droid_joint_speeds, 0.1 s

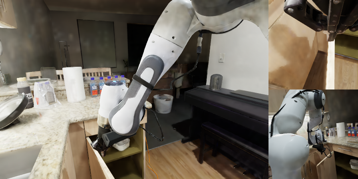R joints 12 33 18 -122 -24 166 34, 531 331 -71, 19 16 -97, 27 -96 -10, 0. Camera 9 418 356, 87 -42 -25, -44 -90 -3

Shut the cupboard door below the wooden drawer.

[0.25, 0.23, -0.12, 0.09, -0.05, 0.10, 0.16, 1.00]
